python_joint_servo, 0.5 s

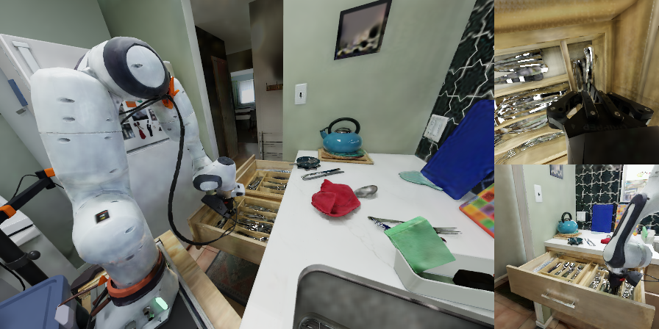R joints -1 9 14 -157 44 166 -37, 362 85 -158, -3 21 -98, -11 97 21, 16. Camera 42 -438 396, 64 65 -41, 68 -73 -10
arm.servo_j([-0.011, 0.161, 0.248, -2.746, 0.769, 2.891, -0.640])
arm.gripper.move(0.016)

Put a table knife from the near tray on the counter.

arm.servo_j([-0.013, -0.082, 0.207, -2.793, 0.576, 2.691, -0.455])
arm.gripper.move(0.000)
